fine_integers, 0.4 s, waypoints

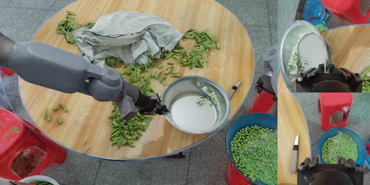R 702 -379 105, 35 -11 -93, -31 -95 0, 42. L 521 -65 92, 36 -52 -78, -51 59 -62, 11. Camera 100 -210 851, 50 30 -81, 40 -91 -9
70175,-37864,10511,29926,-4771,5658,4192,52097,-6454,9159,-9451,26473,-9559,1141

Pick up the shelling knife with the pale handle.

70070,-38088,10420,29911,-4781,5648,4218,53404,-5221,8124,-9570,26274,-9552,0
